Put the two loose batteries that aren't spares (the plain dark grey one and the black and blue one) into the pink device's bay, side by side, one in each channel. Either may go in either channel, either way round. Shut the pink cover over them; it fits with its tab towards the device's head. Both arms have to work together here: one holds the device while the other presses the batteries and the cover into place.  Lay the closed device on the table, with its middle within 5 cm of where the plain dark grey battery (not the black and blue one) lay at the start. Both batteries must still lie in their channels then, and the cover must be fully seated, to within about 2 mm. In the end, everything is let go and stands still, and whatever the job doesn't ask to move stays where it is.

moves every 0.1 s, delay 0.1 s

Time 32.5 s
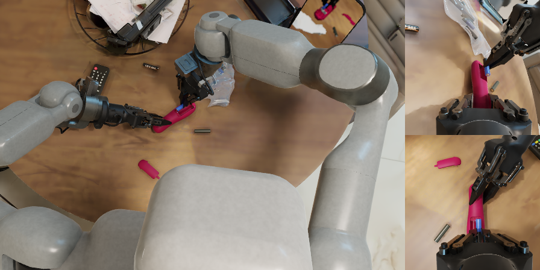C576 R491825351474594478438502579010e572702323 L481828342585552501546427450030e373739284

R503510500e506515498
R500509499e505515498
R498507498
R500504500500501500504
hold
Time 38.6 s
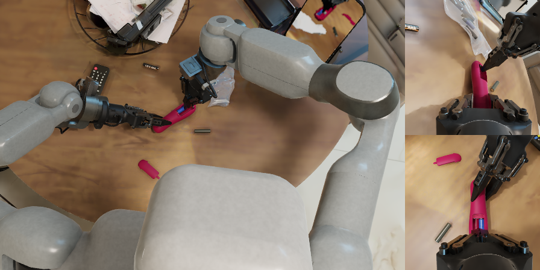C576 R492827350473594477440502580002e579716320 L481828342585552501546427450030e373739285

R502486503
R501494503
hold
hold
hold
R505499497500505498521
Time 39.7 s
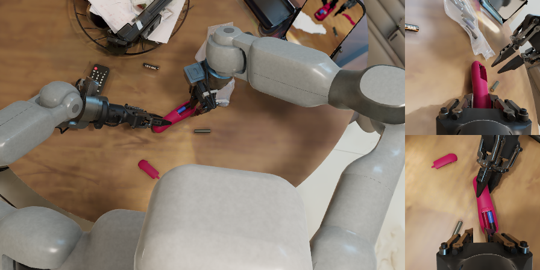C576 R499823346477596486460504592023e589712316 L481828342585552501546427450030e373739285

R515498483502515496500
R512499484502512498500e515494492
R510500486501510499500e504473500
R510500493501505498500
R510500498502503497500
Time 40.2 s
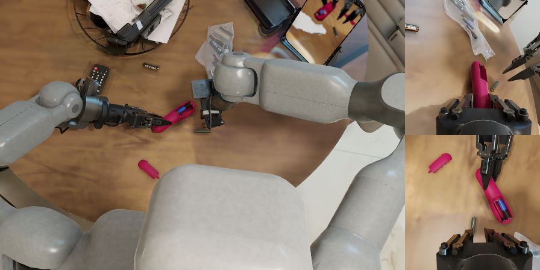C576 R505823340479598494484503599023e596707313 L481828342585552501546427450030e373739285

R505500495501505498500e493476504
R507500493501505498500e491474505
R507499496502504498500
R506500495501504498500
R506501493501504498500e493482502
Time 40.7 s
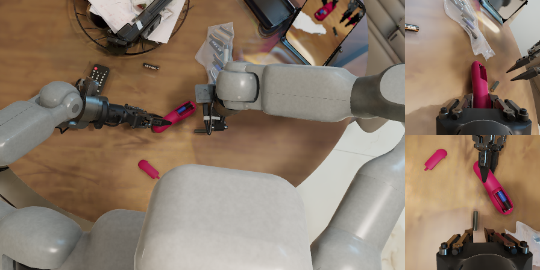C576 R507823338481598498494501600023e594697314 L481828342585552501546427450030e373739285

R505500496501503498500e491482503
R503500497
hold
hold
hold
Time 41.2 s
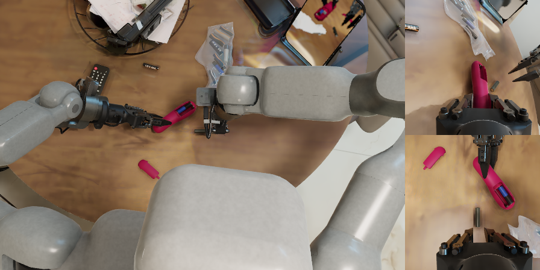C576 R509823336483598500498500600023e591693315 L481828342585552501546427450030e373739285

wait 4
R494508500
R488516500
R485522499e475504512
R485522499e472501512
R495518501
R499514500
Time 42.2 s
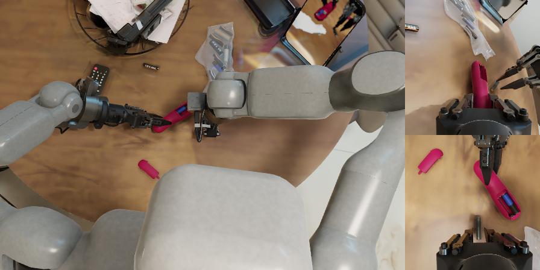C576 R503830336482598500498500600023e584695319 L481828342585552501546427450030e373739285

R501509499500501500483e490496503
R501504500500501500483e491493503
R502500502500500499489
hold
hold
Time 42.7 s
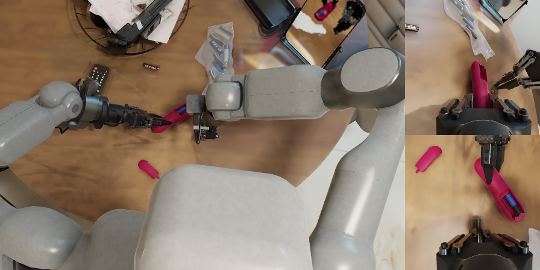C576 R503833336482598499498500600010e580694320 L481828342585552501546427450030e373739285

hold
R499492503500498500500
R498484504499496501500
R493485510499490502500
R491490513499485502500e479481504
R491494516499483502500e478487504
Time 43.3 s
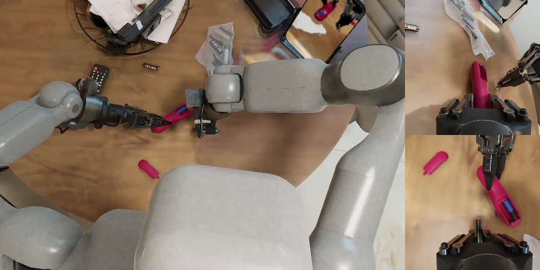C576 R501829337480598495488503599010e578690320 L481828342585552501546427450030e373739285

R492494517499483502500
R492495517499484503500
R491495516499483503500
R492496515499485503500e500515502
R492497513500488503500e506519502
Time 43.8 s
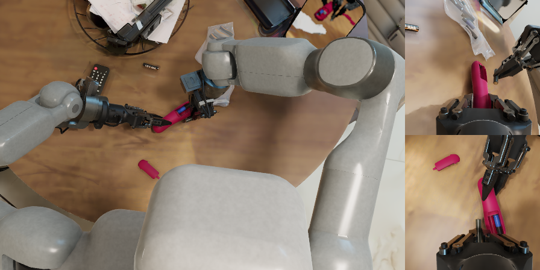C576 R497826344478596485457504590010e570687322 L481828342585552501546427450030e373739285

R491498508499492504500
R495499505499496502500
R496499505499496502500
R494498504499494503500e506515500
R495498506500493502500e507518500
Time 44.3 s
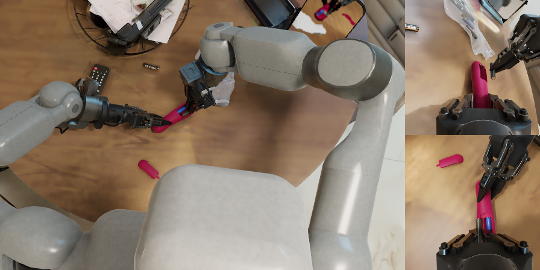C576 R495825348477595481444503583010e571692323 L481828342585552501546427450030e373739285

R493498505499494503500
R494498505499495503500
R496499504500497502500
R498500501e502506500
Re503506500
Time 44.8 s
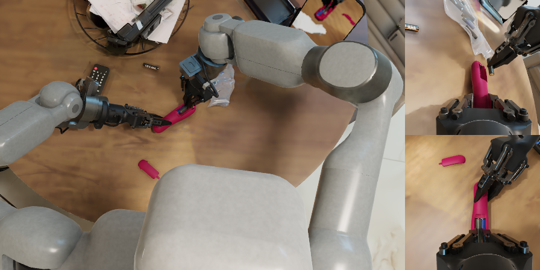C576 R493824350475594478437501578010e571697323 L481828342585552501546427450030e373739285

hold
hold
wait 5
R500505500498504501500
R501511500497507502500
R501512500498505501500
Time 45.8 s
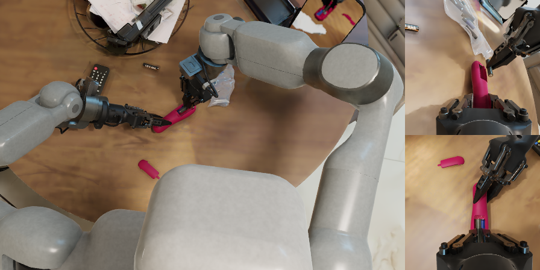C576 R493825350473594478439502580010e573699323 L481828342585552501546427450030e373739285

R500509499e506516499
R498507499e505516498
R497507498
R499505499500500501504
R500502499
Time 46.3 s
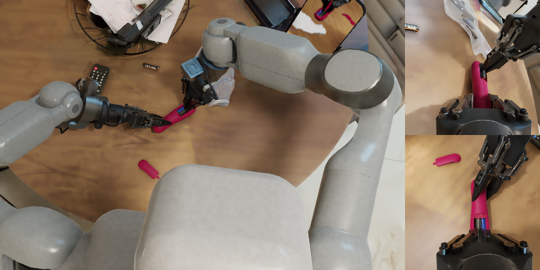C576 R493829350472593477442502581010e575705322 L481828342585552501546427450030e373739285

hold
hold
hold
R500499500
R499497501
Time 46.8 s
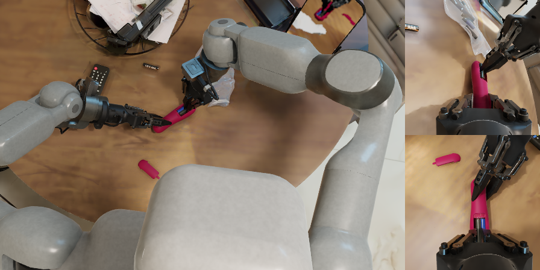C576 R493829350471593477442502581011e575706322 L481828342585552501546427450030e373739285

R499499501
R499501501e502509499
R499502500e503512499
R498503500
R499498501
R500492501
R501485502
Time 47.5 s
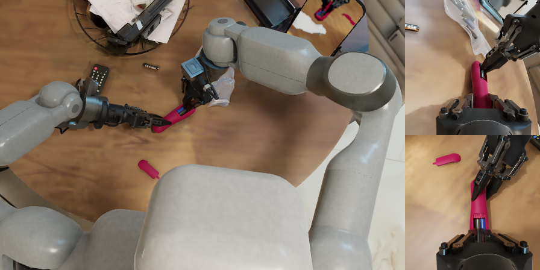C576 R492829350472593477441502581012e576708322 L481828342585552501546427450030e373739285

R502479503e509495498
R501485504e507499498
R498493503
hold
hold
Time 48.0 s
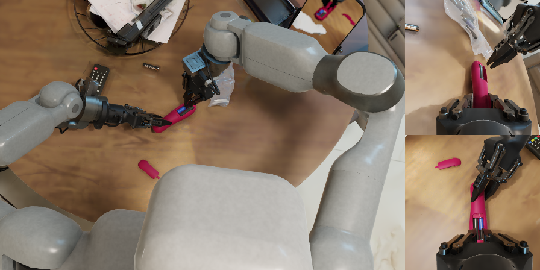C576 R493823351472593477442502581012e579706321 L481828342585552501546427450030e373739285

hold
R501497495502496500523
R502495490504492501523
R504493484506488502516
R507492480508485503505
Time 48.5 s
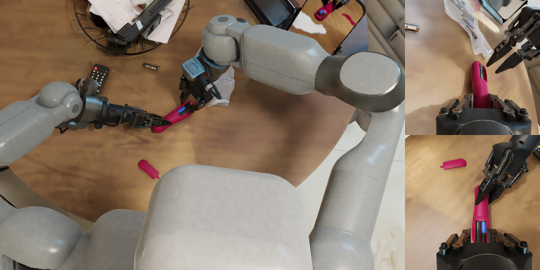C576 R493822348472594479435498576033e580704320 L481828342585552501546427450030e373739285

R506491478509483503500
R506491478509483502500
R504492478508484502500e513490494
R502494479508484502500e511492495
R499495480508483502500
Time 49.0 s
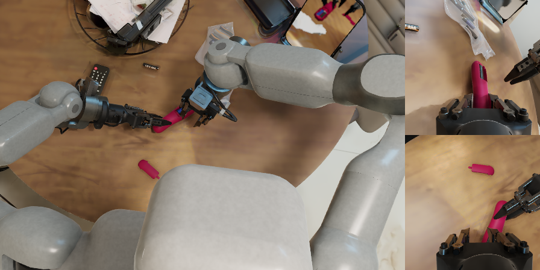C576 R495819338474595487416484552035e587698318 L481828342585552501546427450030e373739285

R498495480508483501500
R497497480509483501500
R496497480509483501500
R495498479508483500500
R493499481508483500500
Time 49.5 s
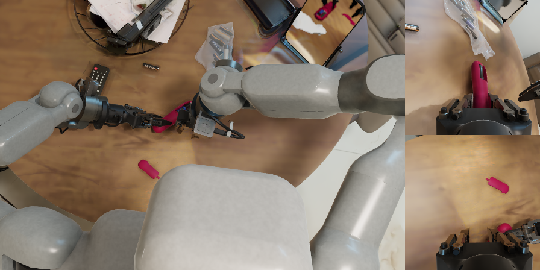C576 R493817329474597495405476521035e588694317 L481828342585552501546427450030e373739285

R491500480508482499500
R491500480508482499500
R490500480508482499500e489500505
R491502481507483499500e489503505
R487502481507483499500
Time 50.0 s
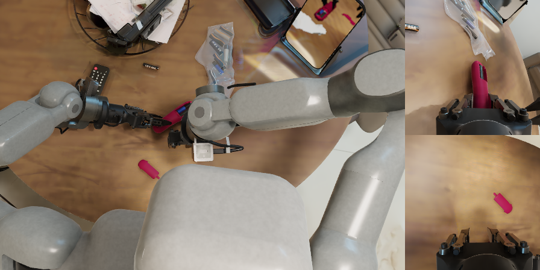C576 R488817322477597503404477487035e582691319 L481828342585552501546427450030e373739285

R486502482508482499500
R487504483508482498500
R487505485508482497500e482511506
R485506486508482497500e483518506
R480506484506483498500
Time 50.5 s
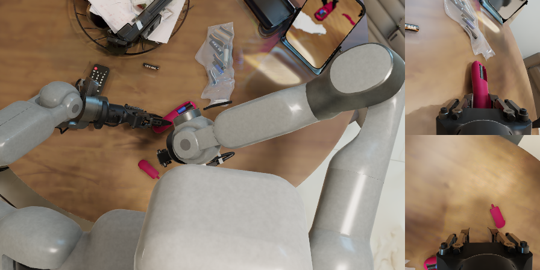C576 R482818316478597511412485455035e574693322 L481828342585552501546427450030e373739285

R487504489503490499500e490516503 Le500500501
R488504493504491498500e493520503
R493504496502494499500e500520501 Le500500501
R489504494502493499500
R490505497504492499500
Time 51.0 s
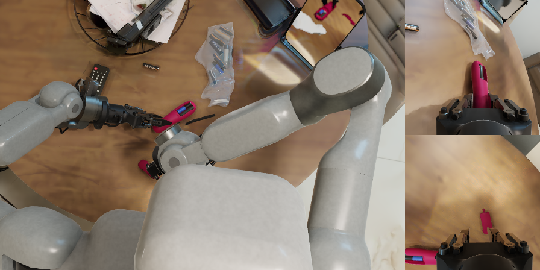C576 R476820312479597514422492438035e569701324 L481828342585552501546427450030e373739285

R492503497502494499500e499519500
R495504496501495498500e503525499
R492504498502496500500
R495502498e502518498 Le500500501
R496502497501497499500e502519498
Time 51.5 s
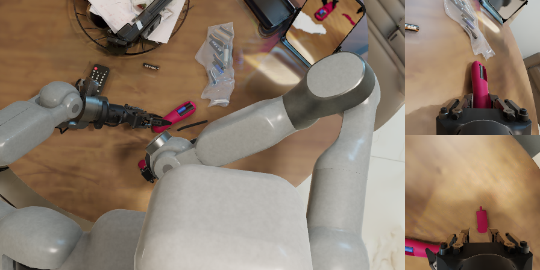C576 R472821312479596517428497430035e567709324 L481828342585552501546427450030e373739285

R494503497501496499500
R493503498502495499500
R495502498501497500500e502520497 Le500500501
R496503498501497499500e505525495
R497503497
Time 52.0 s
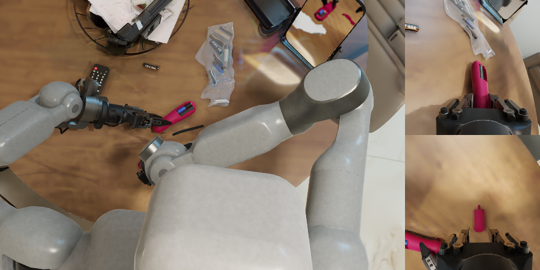C576 R470822311480596518434500425035e567715323 L481828342585552501546427450030e373739285

R497501498
hold
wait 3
R497509502500499500500
R498509502e503517496 Le500500501
R499515502e503523494
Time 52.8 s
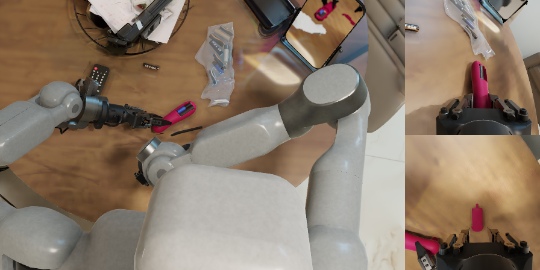C576 R468824311479596518435500424035e567720322 L481828342585552501546427450030e373739285

R496518502
R497522503
R499518500e501520494
R501514498e503520493
R501508498500500500474
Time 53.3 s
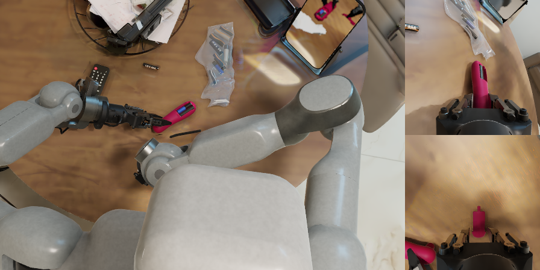C576 R467832312479596518435500424035e567729320 L481828342585552501546427450030e373739285

R502503500500500500474 Le500496504
R502501500500500500482 Le500496504
R502501500500500500490
R502501500500500500490
R502501499500500500490
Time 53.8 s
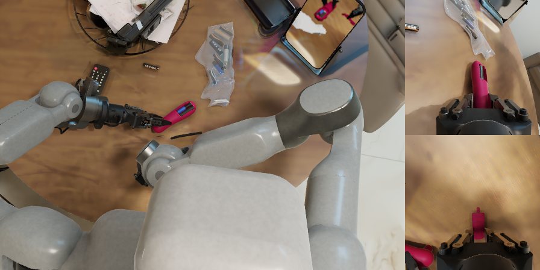C576 R467833312479596518435500424020e568731319 L481828342585552501546427450030e373738285

R506491499499502499490
R509480499499504499490
R516474502499509500490
R526477502498514500490e526495495
R525483502498512500490e524496495
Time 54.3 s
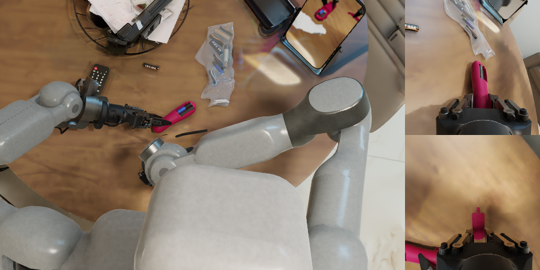C576 R473827311482597518428500431020e572729319 L481828342585552501546427450030e373738286

R525484502498513500490
R529482503498515499490 Le500494507
R523484504499512500490 Le500493507
R524486508499513500490e517478500
R530487509498517499490e518472500
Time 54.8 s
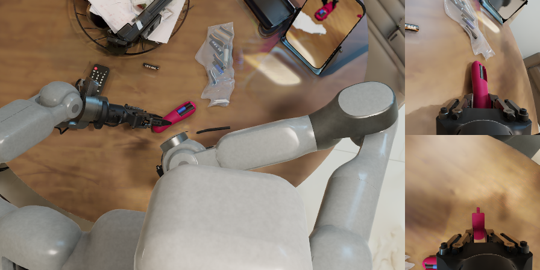C576 R486819311487598517413498450020e583726316 L481828342585552501546427450030e373737287

R521491510500511499490
R520494511500511499490
R526494513499517499490e513479498
R529494520499520499490e514474498 L504495498500497500490
R529496523500519498490 L509490495500495501490
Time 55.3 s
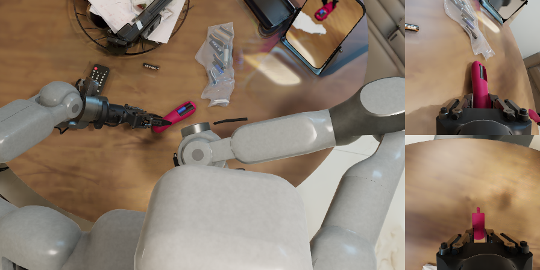C576 R498816315494598517403498476020e590717315 L481828342585553502547427450030e372736287

R526500524501519498490 L521490486500490500490e492491492
R522501523501518498490e506485499 L532491481500486499490e494495490
R513500516500512499490e500481502 L528492479499492498490
R512501520501511499490 L529491480499491497490
R512504523501515499490 L530492486501486498490
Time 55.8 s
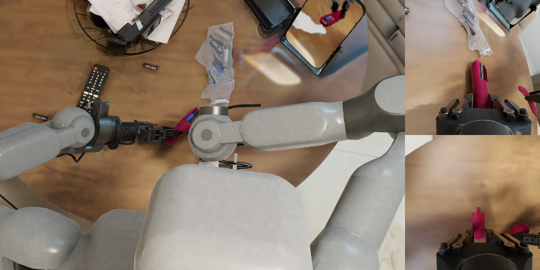C576 R509816324501598518400500505020e593710314 L489828336581556518558429460030e370735282

R509504518501512499490e495490503 L528491481500491497490
R504506519501512499490e489489507 L526492483499492496490
R502507524501513498490 L523493490500490496490
R500507524501512499490 L524493487500492496490
R498506517501509500490 L514495493500496497490
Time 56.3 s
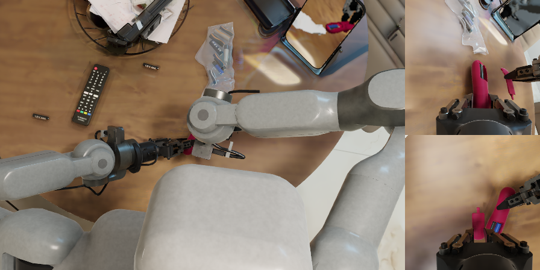C576 R513819335508598518404502529021e591708316 L499828329577555533563428472029e370739279

R497505513501507500490e487494506 L508496498
R496505511501506500490e486492507 L504498502
R498503512502504499490 L504498502
R498502509501503499490 L503499502
R498502507500503499490 L503500501
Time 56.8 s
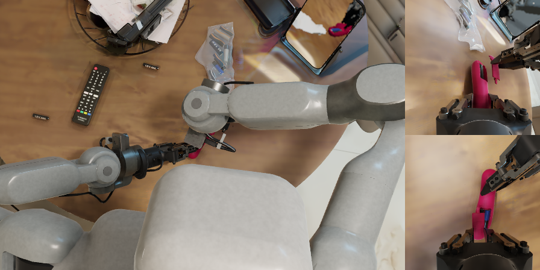C576 R512822341510598518408502540021e586708318 L501828327577553535563427472029e371741279

R498503506500503500490 L502500501
R498502506500503500490 L501501501
R498502505500503500490e493496503 L501501501
R497501505e493495503 L501502501
R499500504
